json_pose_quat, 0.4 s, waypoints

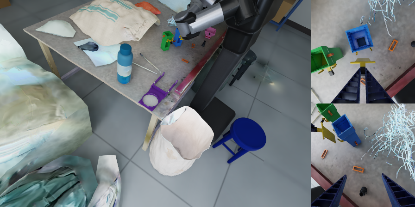R 299 -131 171, 28 50 -82, 67 -71 -21, 78. L 300 68 180, 28 -18 -94, -57 -82 -1, 11. Camera -246 1158 868, 29 -51 -81, -72 -67 17
{"right": {"position": [0.299, -0.131, 0.171], "rotation": [0.197, -0.898, -0.323, -0.224], "gripper": 0.078}, "left": {"position": [0.300, 0.068, 0.180], "rotation": [0.047, 0.940, -0.294, 0.165], "gripper": 0.011}}

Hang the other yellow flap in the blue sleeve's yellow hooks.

{"right": {"position": [0.277, -0.120, 0.156], "rotation": [0.167, -0.874, -0.386, -0.245]}, "left": {"position": [0.307, 0.054, 0.158], "rotation": [0.038, 0.952, -0.266, 0.145], "gripper": 0.000}}
